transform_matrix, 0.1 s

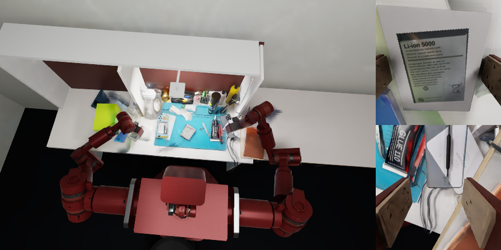R 425 -255 160, 13 6 -99, 43 -90 0, 40. L 392 352 13, -1 0 -100, -37 -93 0, 74. Camera 35 -10 1263, 33 2 -94, 9 -100 1
right matrix: 0.894 0.427 0.132 0.425 0.423 -0.904 0.058 -0.255 0.144 0.004 -0.990 0.160; gripper: 0.040
left matrix: 0.929 -0.370 -0.008 0.392 -0.370 -0.929 0.001 0.352 -0.008 0.002 -1.000 0.013; gripper: 0.074

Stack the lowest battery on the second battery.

right matrix: 0.893 0.431 0.131 0.425 0.427 -0.902 0.058 -0.256 0.143 0.004 -0.990 0.158
left gripper: 0.052
